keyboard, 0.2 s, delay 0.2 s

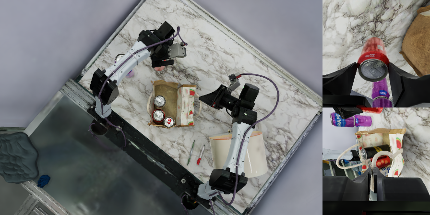R 183 995 123, -70 50 51, 55 83 -7, 8. L -11 1069 318, 33 95 -2, 7 -5 -100, 66. Camera 1204, 0 100 8, 100 0 0

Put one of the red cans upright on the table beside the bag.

R> x8 L> a2 f10 s2 x16
